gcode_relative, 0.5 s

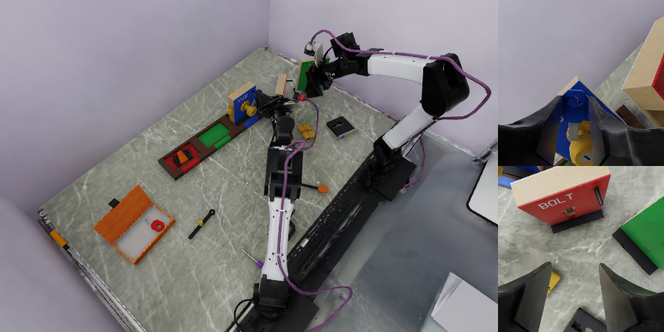R 356 -332 137, 74 22 -64, 23 -97 -7, 57. L 460 -196 139, 80 -52 30, -19 -69 -70, 32. Camera -47 446 939, 36 -41 -84, -75 -67 0

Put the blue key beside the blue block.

T1 G91 G1 X0.0 Y0.0 Z0.0 A0.0 B0.0 C0.0 S56.5
T2 G91 G1 X8.9 Y-1.3 Z0.4 A-0.1 B0.0 C0.0 S0.0
